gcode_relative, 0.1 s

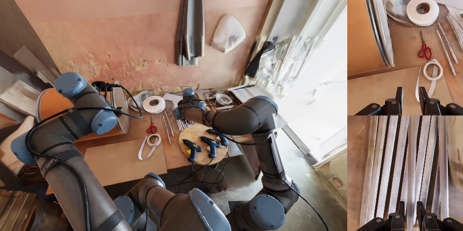R 662 -24 28, 0 0 -100, 39 -92 0, 21. L 370 369 421, 47 0 -88, 0 -100 1, 27. Camera -104 74 911, 69 0 -72, -1 -100 -1

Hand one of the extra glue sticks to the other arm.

T1 G91 G1 X0.3 Y0.0 Z0.4 A0.0 B0.0 C0.0 S18.4
T2 G91 G1 X0.0 Y0.0 Z0.0 A0.0 B0.0 C0.0 S27.2
